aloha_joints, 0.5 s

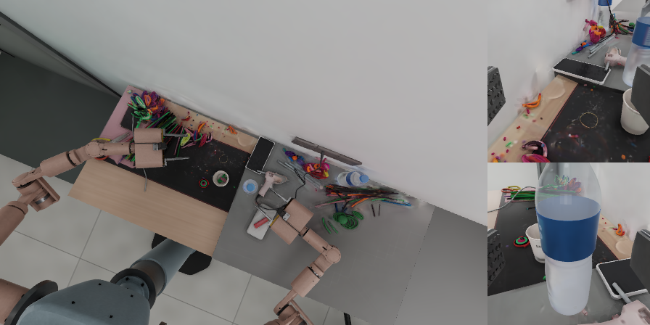R joints -78 53 105 -67 108 95 -90, 495 -362 159, 34 91 -22, 94 -35 0, 81. L joints -126 -76 149 -71 71 -23 -104, 585 5 192, 37 -90 -24, -92 -38 -1, 81. Camera 534 -262 1249, 7 3 -100, 33 -94 0
[-2.192, -1.318, 2.597, -1.245, 1.238, -0.394, -1.807, 0.99, -1.360, 0.926, 1.824, -1.177, 1.892, 1.652, -1.565, 0.99]

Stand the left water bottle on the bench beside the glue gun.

done
